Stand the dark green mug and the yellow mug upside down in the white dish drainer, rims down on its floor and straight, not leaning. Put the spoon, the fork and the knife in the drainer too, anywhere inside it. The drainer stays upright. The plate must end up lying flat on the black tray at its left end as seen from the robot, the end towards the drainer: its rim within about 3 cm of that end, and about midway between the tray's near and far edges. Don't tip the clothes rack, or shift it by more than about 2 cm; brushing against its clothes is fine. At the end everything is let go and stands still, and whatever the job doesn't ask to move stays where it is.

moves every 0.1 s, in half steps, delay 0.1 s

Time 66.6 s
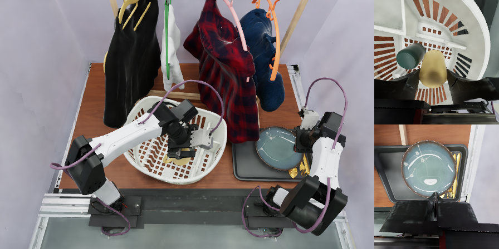C561 R613716344501589546600499498000 L499706335538592496490500401071

R563528547491502497500 L494550472503500508490
R550528532491502497500 L491534469500502508490
R547532529489502500500 L491528472
R548532528489502500500 L488526480496498501490
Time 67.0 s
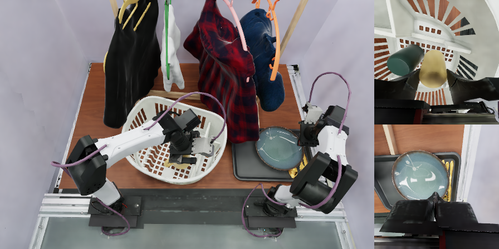C561 R621721351502590543600500496000 L499714334535594499488503401071

R557534536486502500500 L486534480494498503490
R546534525489502500500 L483526478493498504490
R536530515489500500500 L486514480493498504490
R530522510489500500500 L489508483493498504490
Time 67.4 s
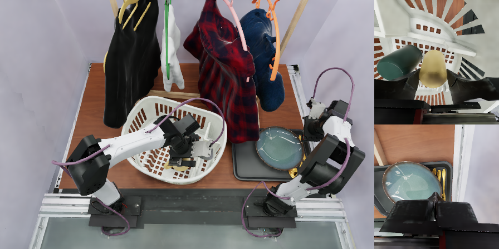C561 R628725358502592540600501493000 L499720333535594499488503401071

R531518511489500500500 L487508482493498504490
R527522507487500502500 L484510479492498506490
R518522498487500502500 L483510478490498507490
R513520493489500503500 L483508478490498507490
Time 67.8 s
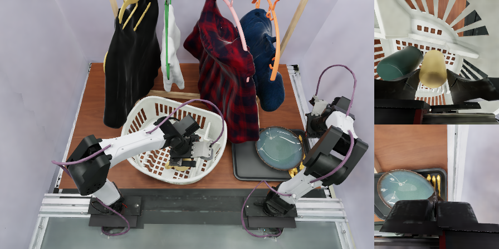C561 R634727363503592538600500492000 L499721333536593500488504401071

R508518491489500503500 L483506478490498507490
R508516491489500503500 L483508478490498507490
R508516491489500503500 L481510476490498507490
R508518491489500503500 L481510476490498507490
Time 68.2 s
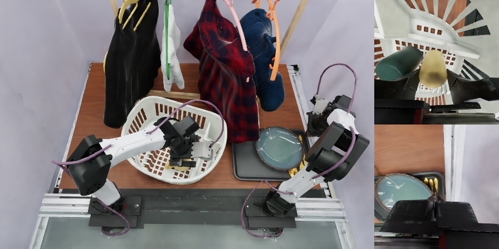C561 R636729365503593537600500491000 L499721334537593500488505401071

R503516486489500503500 L483508478490498507490
R498514482489500503500 L483504478490498507490
R496510479490498504500 L484502479490498507490
R496508479490498504500 L484502479490498507490
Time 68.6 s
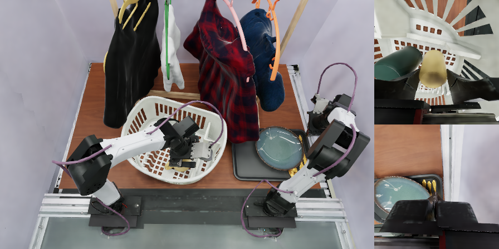C561 R637730366504593536600500491000 L499722333536593500488505401071

R496510479490498504500 L483502478490498507490
R491510477490498504500 L483502478490498507490
R491512477490498504500 L484502479490500507490
R490510482492498503500 L487500482492500506490
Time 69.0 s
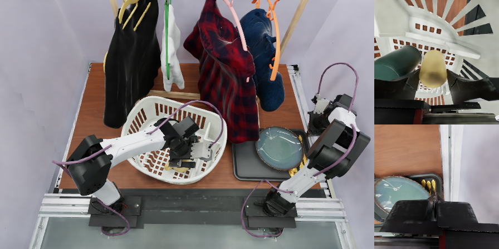C561 R638730365503594535600500491000 L498722333535594499490503401071

R494508486494498503500 L491500486494502503490
R496506490 L497498492
R497504494 L501498496
R497504497 L504498499
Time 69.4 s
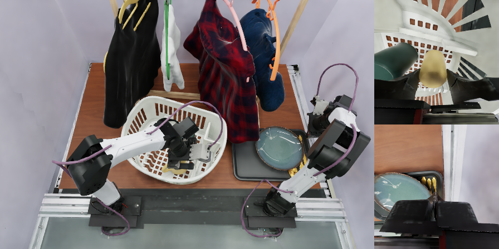C561 R637730364502594533600501492000 L497723331533594496490500401071

L503496500
L504498501
L503498503
L503498503
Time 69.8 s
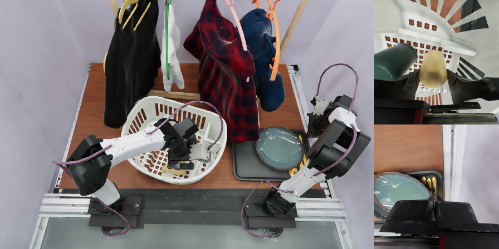C561 R637730363502595532600501492000 L497723330533594496489499401071

L503498503
L503498503
L503498503
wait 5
R501518507 L501498501500500500517
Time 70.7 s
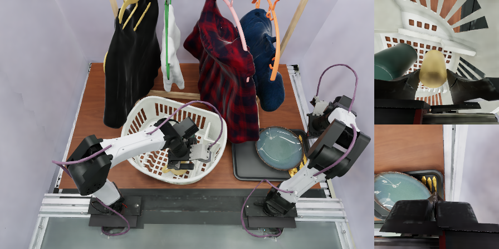C561 R637731363502595532600501492000 L497723330533594496489499401071

R502538510 L499500501500500500517
R492544509 L499476501500500500516
R480540503 L499454501
R470518502 L497432500
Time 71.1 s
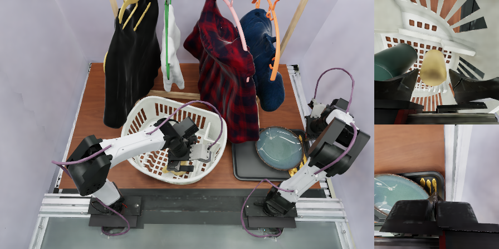C561 R636737363501595531600502492000 L497722331534594496489500401087

R463500503504502496500 L494422497
R462488505506504494500 L474420489497494500500
R459478502507504496500 L457422481496488499500
R460476498506504500500 L449432478494484497500
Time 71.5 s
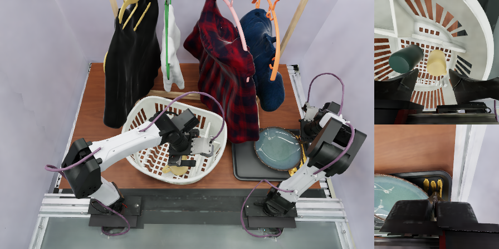C561 R632741362502595531600500493000 L499709332538592499489503401087

R460480495504504501500 L446428478494478494500
R460482495501506501500 L446428484494474492500
R457484492 L446426484494472492500
R453484491 L445424482493472490500
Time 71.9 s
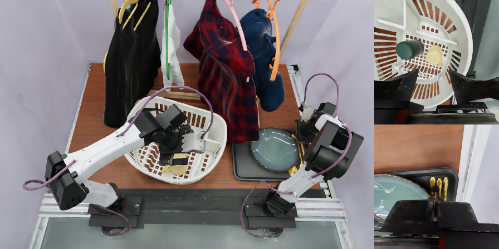C561 R628740361503595532600499493000 L492697329545589504497506400087

R453486488 L445424482494470489500
R453486488501504504500 L445430482494470489500
R453486488501504504500 L439434485493466487500
R450486488501504504500 L438436487493464485500
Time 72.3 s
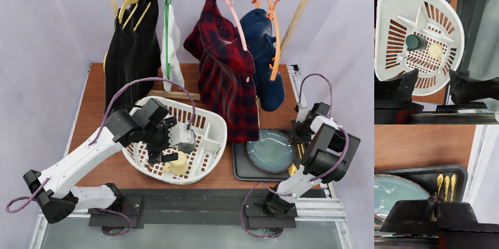C561 R623739360503595532600499493000 L485683327553584512509508401087

R455486489501506504500 L446452489493468487500
R452488489500506503500 L445462494496466484500
R449488486500506503500 L443468498497464483500
R457488489 L438478506498458479500
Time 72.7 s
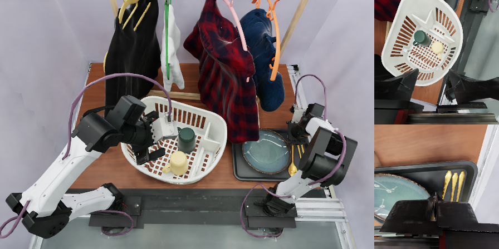C561 R618739359503595532600499493000 L476674326559577523526509404087

R470490490501506504500 L438488509500456477500
R483490495501506504500 L442500508500458477500
R489490494500506503500 L449508512498458476500
R489490494 L456506516500460475500
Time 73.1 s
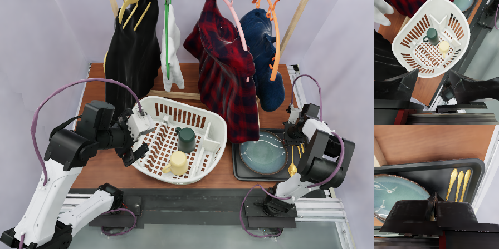C561 R615739358504595532600499493000 L464669326561568542548511413087

R489490494 L462502519503460475500
R489490494 L479502519500474480500
R489492494 L483500517501476482500
R490496496 L485504521501478482500
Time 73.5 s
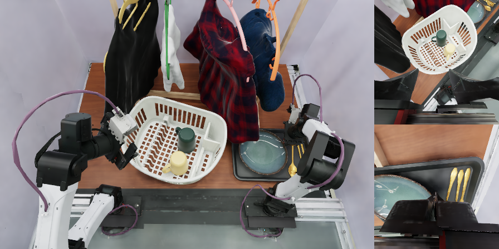C561 R614738358504594533600499490000 L457668326558558557565509425087

R493502496 L479506521501474482500
R496504496 L485504519500482486500
R497504497 L490502518498486487500
R497502497 L490504518498488487500
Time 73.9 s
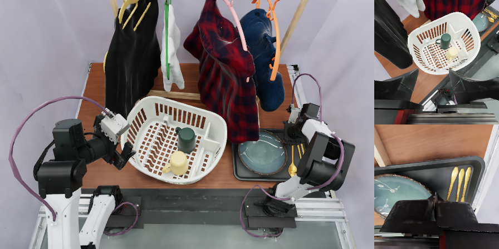C561 R613737358504594533600499490000 L454667326554552566574507433087

R497502497 L485504519498484487500
R499504499 L482504519500482486500
R499502499 L483504517500484486500
L487508516497490489500
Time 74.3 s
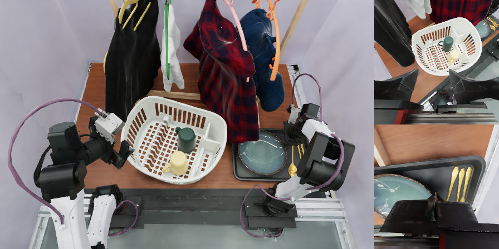C561 R613737357504594533599499490000 L451666327551548572580505440087

L494508514497496492500
L500508511494502494500
L500512511494502497500
L497512511494502497500
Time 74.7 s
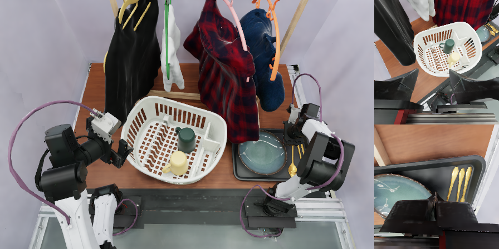C561 R613737357504594533599499490000 L451666327550545574582503443087

L496512513494500497500
L496510513494500497500
L496510510
L497506509
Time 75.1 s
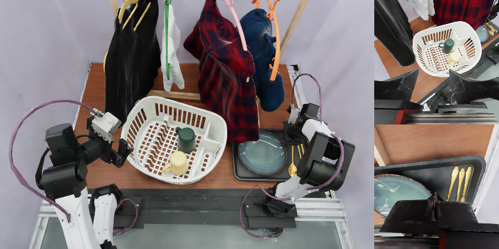C561 R613737357504594533600499490000 L451667328551546573582501442087

L497502506
hold
hold
hold
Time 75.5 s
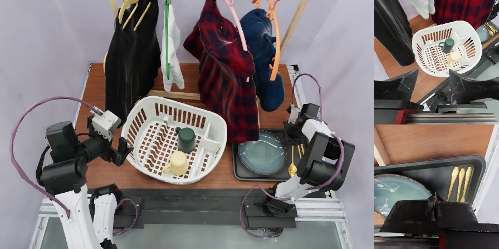C561 R613737357504594532600499490000 L450668329551547572582500442087

R494502497
R489502497
R483502495
R484500496
R490496499
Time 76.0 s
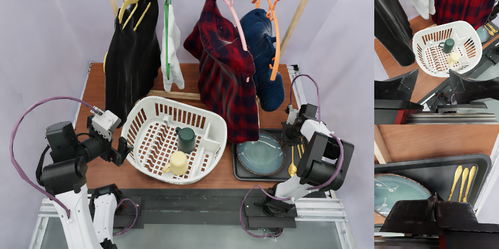C561 R611738356502595531600500492000 L450668329551547572582500442087

R499490504
R504488507506504497500
R506486508506504497500
R506486508506504497500
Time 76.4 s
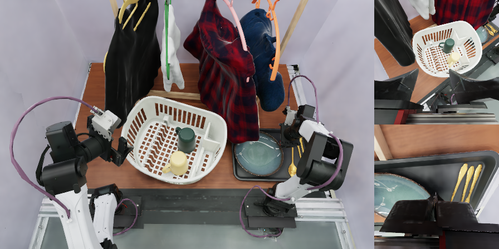C561 R610739355501595530600501492000 L450668329551547572582500442087

R506486508506504497500
R506488508506504497500
R506488508506502497500
R509492508506502497500
R507496507
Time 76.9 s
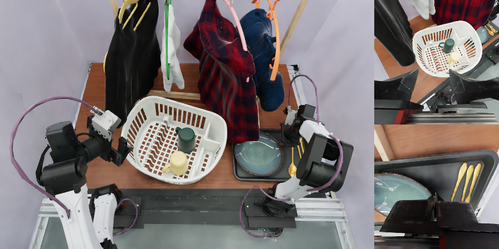C561 R609738355501595531600501491000 L450668329551547572582500442087

R507498507
R507500507
R507500507
R509500506
R507500504
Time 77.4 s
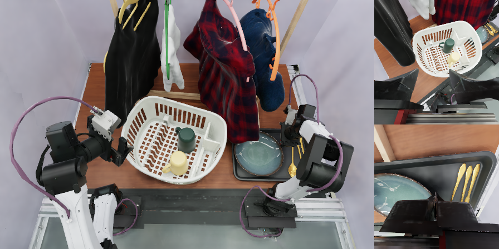C561 R609738356502595532600501491000 L450668329551547572582500442087

R504500501
hold
hold
hold
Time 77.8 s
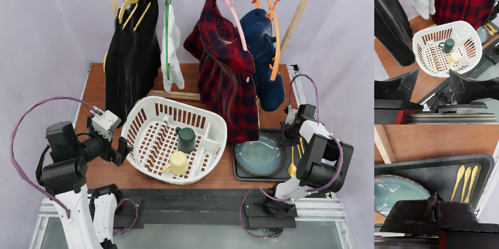C561 R610737357502594533600501491000 L450668329551547572582500442087

R517488503
R533478507
R547478501492504500514
R555480498487508499512
R548492491483508500511
R528502486482504502500
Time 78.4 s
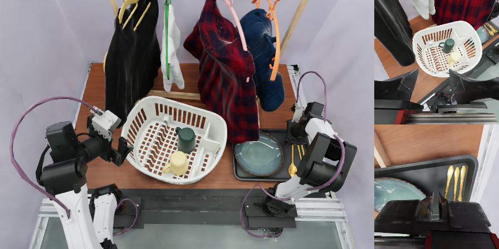C561 R616734357504595532599500486012 L450668329551547572582500442087

R522506480482504502513
R521502484483504500513
R527502487484504499510
R527502487484506499500
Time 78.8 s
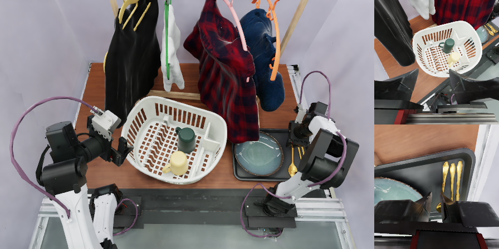C561 R619735355504597526598500482024 L450668329551547572582500442087

R525502488486506500500
R525502488486506500500
R524500490486506500500
R518500493489504500500
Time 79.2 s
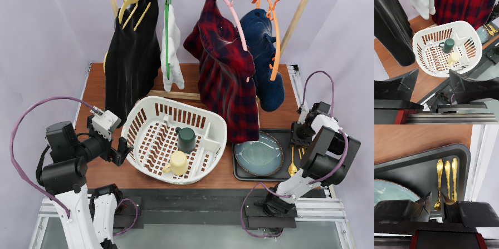C561 R622736353505598521598499479024 L450668329551547572582500442087

R511500494492502500500
R508498497493500499500
R508498497494500500500
R508498497494500500500
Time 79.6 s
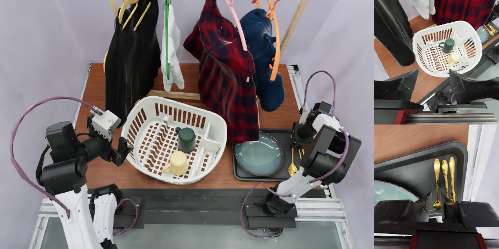C561 R623736353506598519598499478024 L450668329551547572582500442087

R507498499
R507500499
R504500499
hold
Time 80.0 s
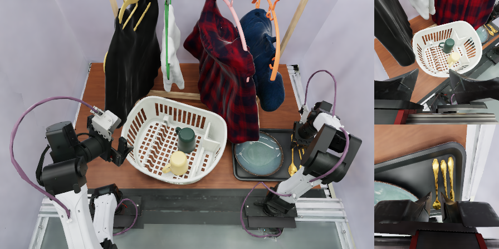C561 R623736353506598517597498477024 L450668329551547572582500442087

hold
hold
hold
hold
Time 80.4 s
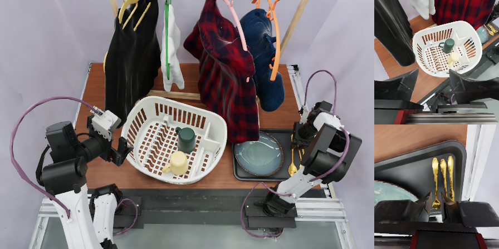C561 R624736352506598516598498478024 L450668329551547572582500442087

R503504500
R507506499499498501500
R504514496494498503500
R500522494493498504500
R493526493492498506500
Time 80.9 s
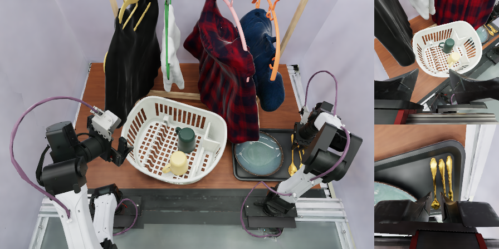C561 R625737352505599515598498478024 L450668329551547572582500442087

R491524492492498506500
R491520492493500504500
R493516493496500504500
R494514494496500504500
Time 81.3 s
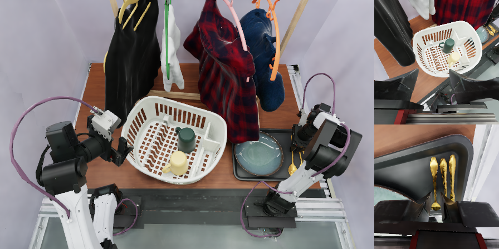C561 R624741351503599511598500479024 L450667329551547573582501442087

R493516493494500503500
R491518492493500504500
R493514493
R493510496
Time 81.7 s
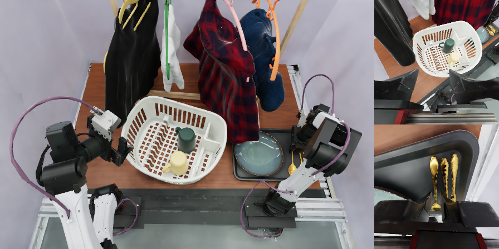C561 R624742350501600508598501479024 L450667329551547573582501442087

R493510496
R493510496
R493510496
R493510496
R493508496
R496508496
R497508494
R497508494
R496508496
R496508496
R496508496
R496508496499500501475
R496508496499500501475
R491508494499500504485
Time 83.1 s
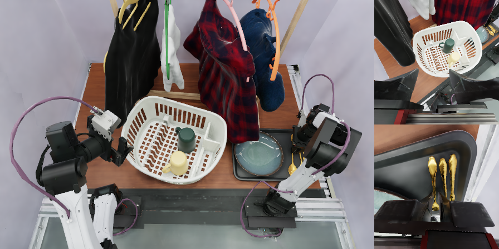C561 R624742350503600508598499479011 L450667329551547573582501442087

R491508494499500504494
R491508494499500504494
R490508496499500504494
R489478497
R486446497
R477410486507498504494
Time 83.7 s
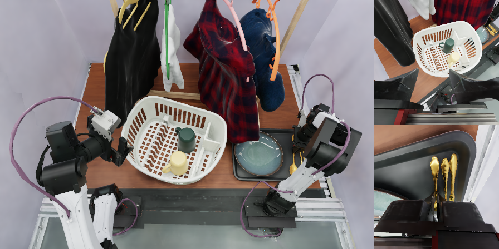C561 R624742349502600507598499479006 L450667329551547573582501442087

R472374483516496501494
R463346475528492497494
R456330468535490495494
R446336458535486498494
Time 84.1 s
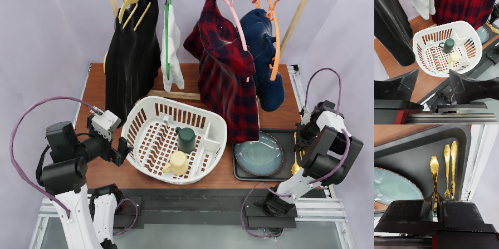C561 R621728347502599512598500480003 L450667329551547573582501442087

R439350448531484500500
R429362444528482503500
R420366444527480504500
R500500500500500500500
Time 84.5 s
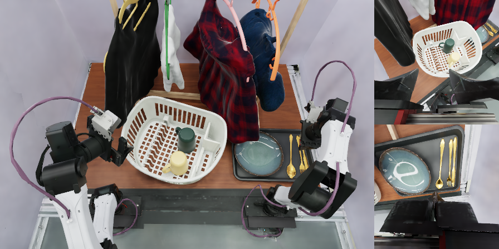C561 R614707340504596528599501485000 L450667329551547573582501442087

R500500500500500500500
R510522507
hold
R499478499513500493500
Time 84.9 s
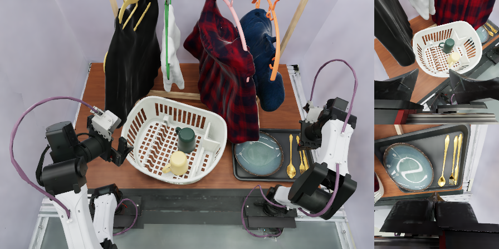C561 R612707339500597525599504486000 L450667329551547573582501442087

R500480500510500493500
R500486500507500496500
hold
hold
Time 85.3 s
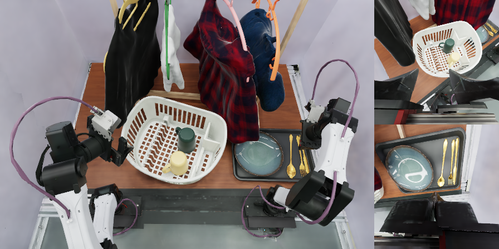C561 R612704339503595530599501487000 L450667329551547573582501442087

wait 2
R511528511497502500516
R520554522493504499516
R529578534489506500515
R526566531492506500500
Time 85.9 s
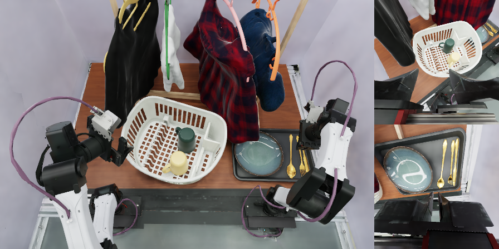C561 R613708340503596528599501486015 L450667329551547573582501442087

R530564532494508497509
R530562535497508494509
R531572536496508496507
R527564529494508497500
